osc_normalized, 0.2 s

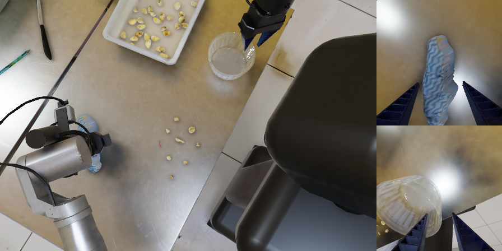R 243 -312 71, 5 22 -97, -56 -80 -21, 45. L 480 164 19, 25 -21 -94, -64 -76 0, 79. Camera 184 110 850, 11 -16 -98, -84 -54 0

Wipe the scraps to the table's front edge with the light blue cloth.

[-0.001, 0.005, -0.026, 0.000, 0.000, 0.000, 0.13, -0.003, -0.004, -0.013, 0.000, 0.000, 0.000, -0.51]
